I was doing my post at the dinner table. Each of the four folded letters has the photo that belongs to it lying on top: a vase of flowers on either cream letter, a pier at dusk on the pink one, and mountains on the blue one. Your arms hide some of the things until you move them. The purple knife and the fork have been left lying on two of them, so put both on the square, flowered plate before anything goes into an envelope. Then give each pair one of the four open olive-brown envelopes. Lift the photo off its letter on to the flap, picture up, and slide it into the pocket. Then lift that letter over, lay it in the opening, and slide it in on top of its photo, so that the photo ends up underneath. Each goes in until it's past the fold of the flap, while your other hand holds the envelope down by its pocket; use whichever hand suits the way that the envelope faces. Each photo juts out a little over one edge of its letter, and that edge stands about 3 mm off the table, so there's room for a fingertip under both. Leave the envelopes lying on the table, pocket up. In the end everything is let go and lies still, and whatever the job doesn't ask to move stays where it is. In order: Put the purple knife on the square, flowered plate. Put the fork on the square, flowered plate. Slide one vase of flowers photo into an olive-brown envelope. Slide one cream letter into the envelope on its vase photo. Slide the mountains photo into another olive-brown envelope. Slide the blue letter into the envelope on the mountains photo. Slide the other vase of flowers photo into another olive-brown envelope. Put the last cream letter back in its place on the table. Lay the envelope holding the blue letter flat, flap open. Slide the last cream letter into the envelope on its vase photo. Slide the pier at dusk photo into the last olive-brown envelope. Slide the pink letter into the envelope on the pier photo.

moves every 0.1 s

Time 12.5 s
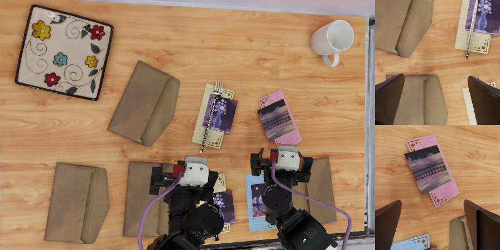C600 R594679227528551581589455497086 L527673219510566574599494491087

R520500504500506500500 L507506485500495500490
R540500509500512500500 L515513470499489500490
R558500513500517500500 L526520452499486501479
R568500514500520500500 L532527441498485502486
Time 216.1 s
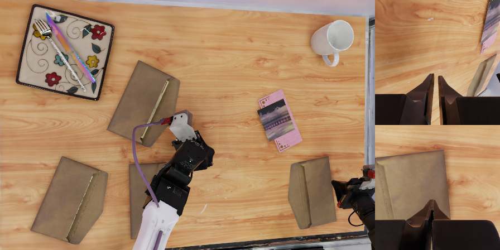C600 R650699201498579561600499506000 L556700227560570538568430523008

R502504501 L601464540501503465505
R502505501 L592472538502503469505
R502505501 L582480535504503472500
R501505500 L560492530506502480500
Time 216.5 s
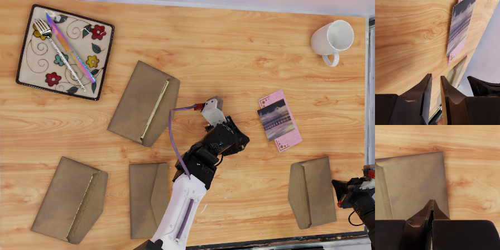C600 R651700201497579561600499505000 L581704234574559533552419528013

R501504500 L542500526508501486500
R500502500 L529499522508501492500
L526496522508501495500
L524490522509501497500
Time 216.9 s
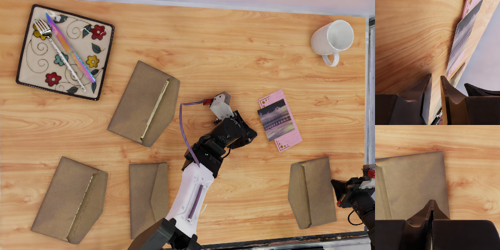C600 R651701201497579561600500505000 L589710238577556532548417529013

L521491518508501499500
L514491514507500499500
L508491513507500499500
L505491512507500499500
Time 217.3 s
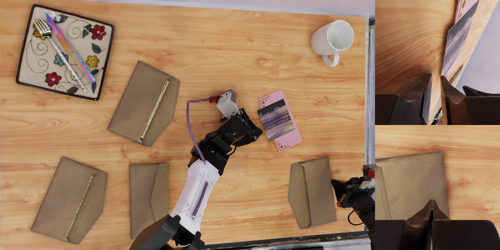C600 R651701201497579561600500505000 L593709239577555531548417528013

L504491512507500499500
L504491512507500499500
L504491512507500499500
L504491512507500499500
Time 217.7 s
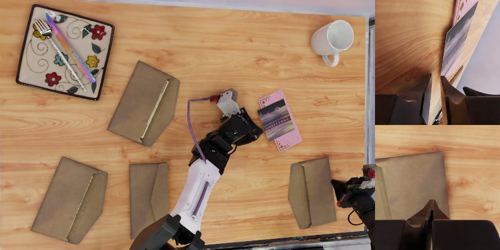C600 R651701201497579561600500505000 L593709240577555532549417527013

L503491509506500499500
L502491507505500498500
L501492505503500498500
L501493504
